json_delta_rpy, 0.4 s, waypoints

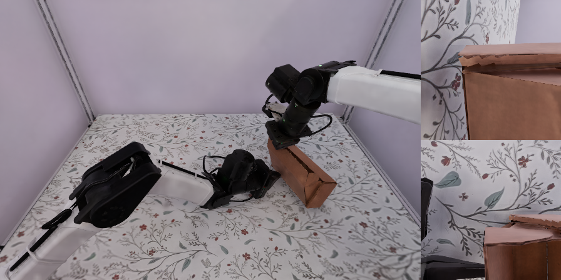R 383 -167 159, 30 10 -95, 33 -95 1, 1. L 367 -180 55, 46 -84 -28, 14 -24 96, 0. Camera -91 8 578, 77 2 -64, 2 -100 -2

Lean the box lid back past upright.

{"right": {"position": {"x": 11.0, "y": 6.7, "z": 11.6}, "rotation": {"roll": -1.7, "pitch": -4.3, "yaw": -1.9}, "grip": 0.00}, "left": {"position": {"x": -1.0, "y": 0.9, "z": -5.1}, "rotation": {"roll": 0.8, "pitch": 0.5, "yaw": 0.0}}}
